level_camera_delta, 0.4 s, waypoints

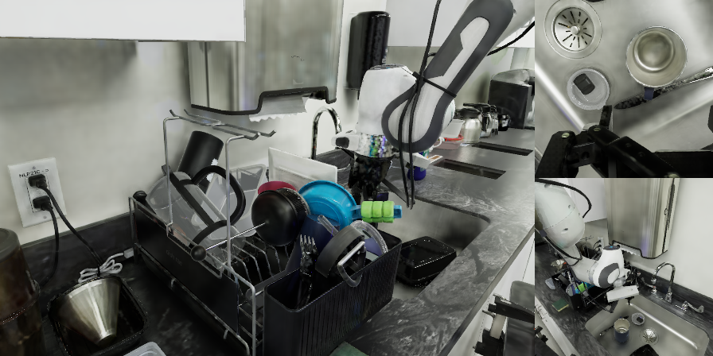R 225 375 762, -2 100 9, 17 9 -98, 88. Camera 594, 0 34 94, 100 0 0

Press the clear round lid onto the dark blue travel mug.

R485515508500492507500
